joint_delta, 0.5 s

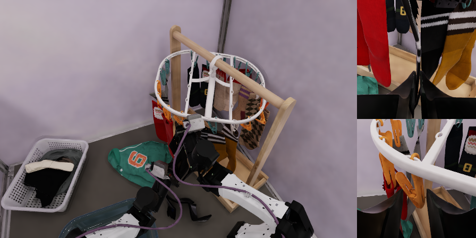R joints 25 64 52 27 29 -7, 390 -229 378, 98 -9 19, -9 -100 -1, 32. L joints -62 111 66 60 -11 -7, 306 -181 262, 63 -73 24, -77 -61 17, 4. Camera -121 -16 1013, 62 -24 -74, -38 -93 -1

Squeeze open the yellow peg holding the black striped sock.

R550480546440536484518 L491336364482401580496
